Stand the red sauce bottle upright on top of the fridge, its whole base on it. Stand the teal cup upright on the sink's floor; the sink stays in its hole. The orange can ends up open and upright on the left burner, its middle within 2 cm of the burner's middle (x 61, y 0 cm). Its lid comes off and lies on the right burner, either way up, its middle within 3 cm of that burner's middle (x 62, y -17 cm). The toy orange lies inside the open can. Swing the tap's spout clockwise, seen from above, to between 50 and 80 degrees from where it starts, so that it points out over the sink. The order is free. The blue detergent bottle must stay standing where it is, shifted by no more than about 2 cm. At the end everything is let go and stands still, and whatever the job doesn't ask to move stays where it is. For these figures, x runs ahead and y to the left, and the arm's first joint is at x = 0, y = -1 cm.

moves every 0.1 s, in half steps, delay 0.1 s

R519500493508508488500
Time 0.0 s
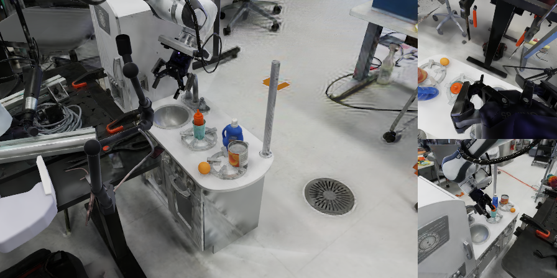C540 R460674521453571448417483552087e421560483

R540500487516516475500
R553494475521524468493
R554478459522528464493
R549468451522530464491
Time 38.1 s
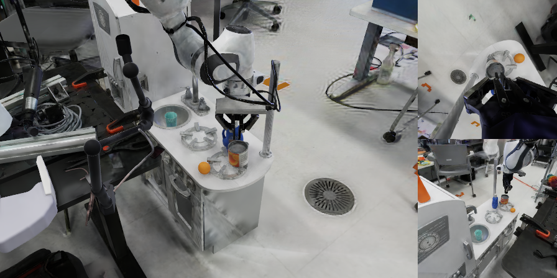C540 R521683473502600495400502505012e441539442

R507502503
hold
hold
R498496500
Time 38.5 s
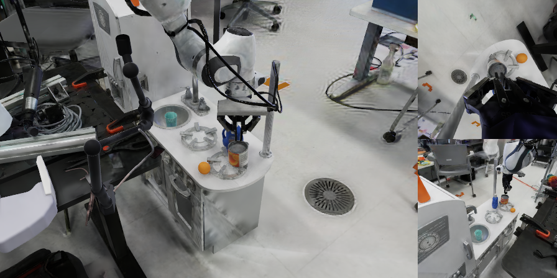C540 R522684474503600495400503506012e441541442

R496498499
R496498499
R496498499
R494498499
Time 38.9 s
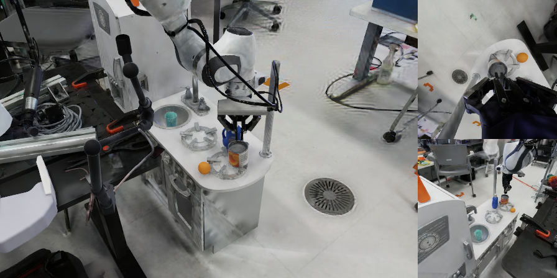C540 R523684474503600496400503506012e441541442

R494498499
R493498497
R495498497
R497496496
R499496496
R500494498
R500494498
R499514494
R499530492
R498536490
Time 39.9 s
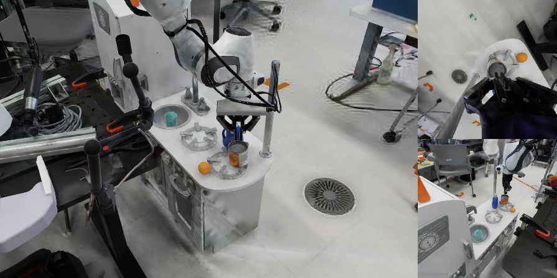C540 R522684474503600495400503506012e441541442

R503546493
R506548497
R510546500
R514538502
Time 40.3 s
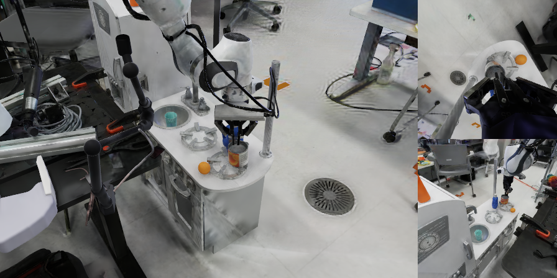C540 R520688472502600495400502507012e441543442

R517536503
R519534503
R519536503
R517538503
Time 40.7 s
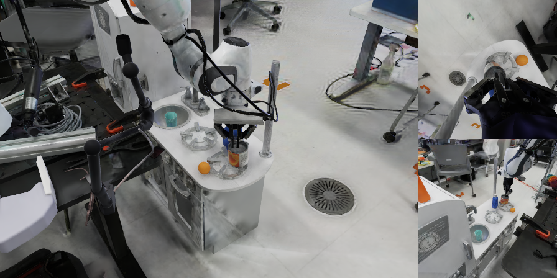C540 R520691472502600495400502507012e441545442

R517538503
R517532503
R517526503
R517522503
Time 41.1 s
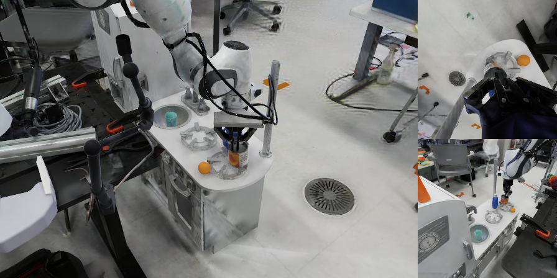C540 R520693472502600496400502507012e441547442

R517518503
R517518503498498498522
R515518504498498498522
R513518504498498498519
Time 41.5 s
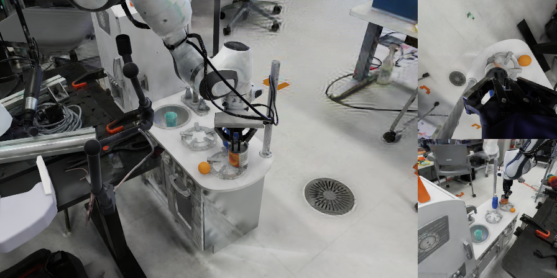C540 R521694472502600496400503507025e441548442

R509514503498498500509
R504510501498500500505
R504510501
R504510501
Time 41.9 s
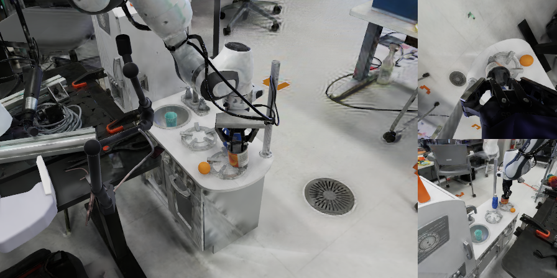C540 R522694473503600495400503507029e441549443

R504510501
R504510501
R504510501
R504510501
R504510501
R504510501
R504510501
R504510501
R504510501
R504510501
R504510501
R504510501
R504510501
R504510501
R504510501
R504510501
R504510501
R504496501
R504480501
R500456502
R496434501
R474434502500516502500
R449440500503532506500
R423456503505544507500
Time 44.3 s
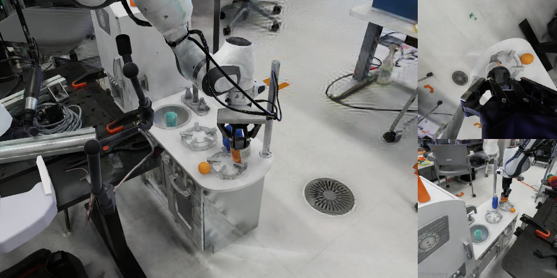C540 R522689473503600495401504512029e441545443

R410468507507550507500
R407474513505554505500
R410474517503556506500
R415472524501556504500
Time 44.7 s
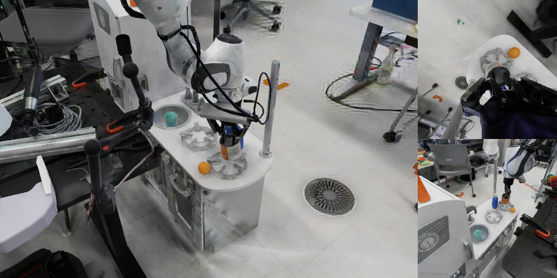C540 R512689476500600498407501536029e440539445

R422468531500556502500
R429468536500558502500
R432468540500558502500
R440470544500558502500
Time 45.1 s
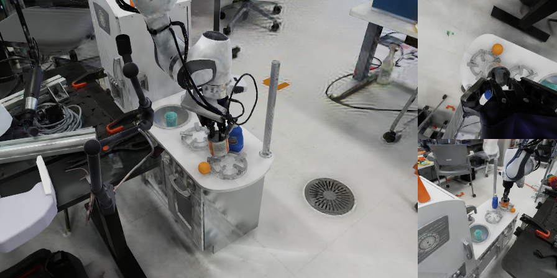C540 R503689482499600499420500560029e438536451

R447470545500558502500
R456472552498558502500
R462474555498558502500
R471474559498556500500
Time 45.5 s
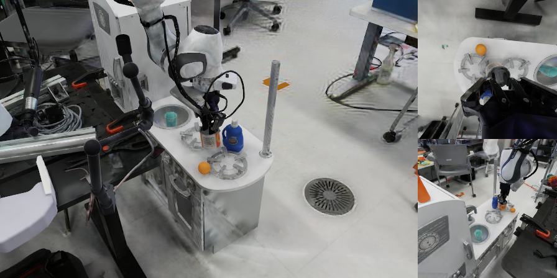C540 R497688491499600499440500580029e434534459

R480476562498556502500
R492478562500558502500
R500480561500558502500
R508486560499558504500
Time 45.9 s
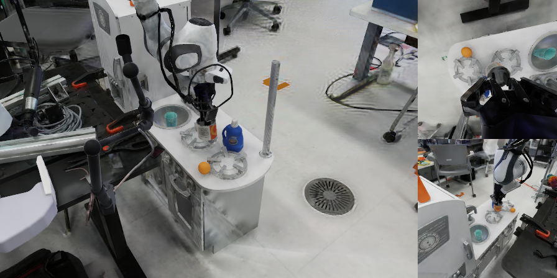C540 R496686501500600500464500593029e430534467

R514492559499558504500
R520500562499556506500
R525504563499556506500
R529506564499556506500
